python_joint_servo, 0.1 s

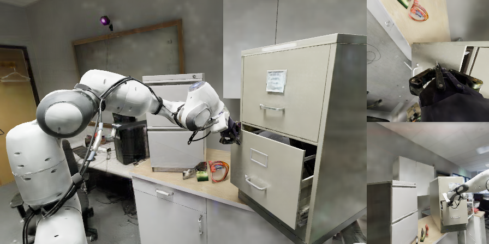R joints -25 -3 -2 -116 1 152 90, 615 -315 373, 57 -28 -78, 68 -37 63, 0. Camera -175 -548 681, 81 53 -25, 54 -84 -5
arm.servo_j([-0.433, -0.051, -0.043, -2.027, 0.020, 2.661, 1.568])
arm.gripper.move(0.000)

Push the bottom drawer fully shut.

arm.servo_j([-0.433, -0.055, -0.043, -2.035, 0.021, 2.669, 1.567])
